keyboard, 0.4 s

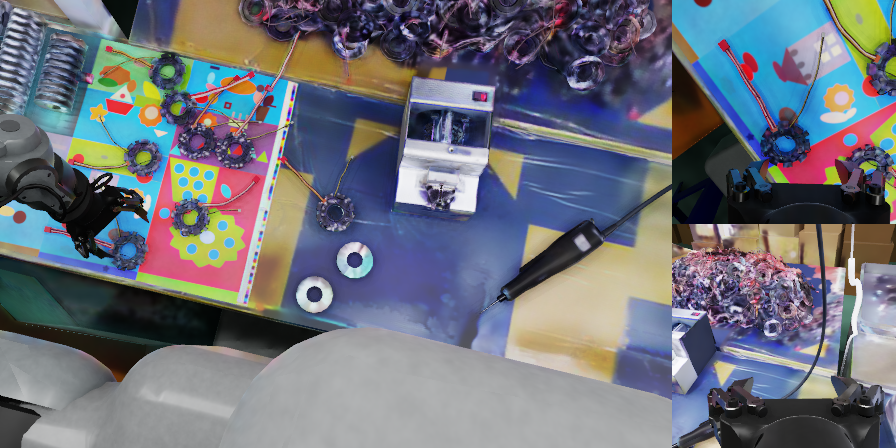R 505 864 75, -9 57 82, 99 0 11, 89. L -329 1080 179, 19 97 -17, 68 0 73, 76. Camera 1133, 0 98 18, 100 0 0

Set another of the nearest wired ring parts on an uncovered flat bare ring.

L> a11 s1
